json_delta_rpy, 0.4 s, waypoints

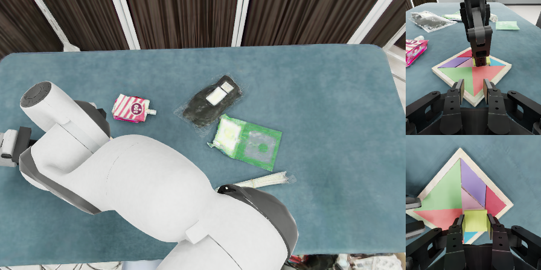R 451 290 33, -11 -16 -98, 18 -98 13, 31. L 453 380 27, 9 -89 -45, -100 -10 0, 29. Camera 241 -13 833, 37 4 -93, 10 -100 0

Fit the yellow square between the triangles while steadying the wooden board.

{"right": {"position": {"x": 3.5, "y": 1.5, "z": -0.2}, "rotation": {"roll": -0.3, "pitch": -0.1, "yaw": 0.1}, "grip": 0.00}, "left": {"position": {"x": -2.2, "y": 1.7, "z": -11.9}, "rotation": {"roll": 0.6, "pitch": 0.2, "yaw": 0.5}}}
